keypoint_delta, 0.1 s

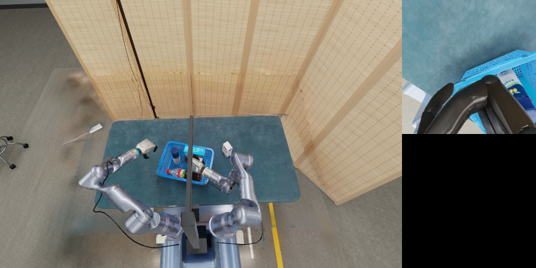R -39 1231 586, 10 90 43, -98 0 22, 62, tips -37 85 120, -50 136 130, -45 78 79, -57 79 65, -69 78 50. L -342 1191 615, 20 97 -16, 63 0 77, 48, tips 16 89 121, 34 130 137, 36 77 86, 48 79 70, 62 79 57. Camera 1380, -1 84 54, 100 1 0

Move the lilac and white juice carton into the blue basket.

R500510500475500505526500494t500500500i500500500l500500500 L500500500504500506495500495t500500499i500499500
